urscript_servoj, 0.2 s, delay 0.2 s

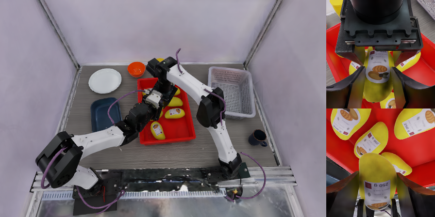R joints 35 130 129 -84 2 71, 349 -22 145, 10 3 -99, -57 -82 -8, 54. L joints -51 85 44 26 -17 2, 317 -3 180, 81 -53 -26, -57 -81 -10, 41. Camera -162 21 923, 52 -6 -85, -11 -99 0
servoj([0.6140, 2.2710, 2.2555, -1.4587, 0.0410, 1.2324]) # right
rq_move(98) # right
servoj([-0.8860, 1.4879, 0.7631, 0.4584, -0.2924, 0.0307]) # left
rq_move(137) # left

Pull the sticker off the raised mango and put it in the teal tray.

servoj([0.6156, 2.2659, 2.2491, -1.4542, 0.0413, 1.2305]) # right
rq_move(213) # right
servoj([-0.9283, 1.3057, 0.7647, 0.2835, -0.3400, 0.0127]) # left
rq_move(255) # left
